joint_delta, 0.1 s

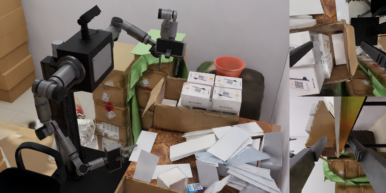R joints 83 -99 -62 -60 95 78 -40, 334 -154 3, 66 76 1, -1 2 -100, 40. L joints -161 -100 120 -90 -61 133 18, 418 147 356, -1 -27 -96, -100 3 0, 92. Camera 872 -1473 1331, -28 78 -56, 94 34 0

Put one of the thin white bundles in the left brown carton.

R501497497498492496500460
